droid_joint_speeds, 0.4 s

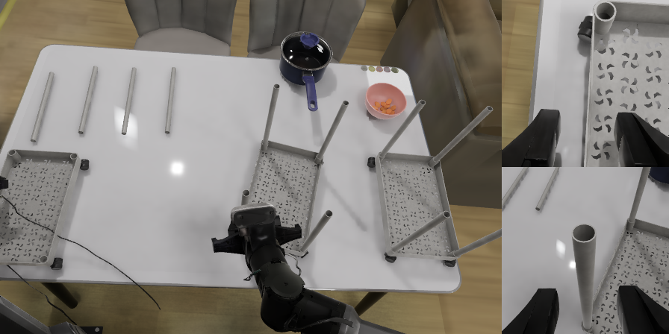R joints 67 75 -60 -57 50 83, 251 -37 262, 79 22 -58, 26 -96 -1, 36. L joints 46 121 -86 -26 48 57, 359 580 86, 48 4 -88, 4 -100 -2, 34. Camera -3 -2 919, 48 -4 -88, 5 -100 8

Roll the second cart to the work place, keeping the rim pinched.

[-0.29, 0.04, -0.18, 0.45, 0.19, -0.99, 0.65, -0.08, -0.29, 0.18, -0.14, 0.08, -0.64, 0.47]
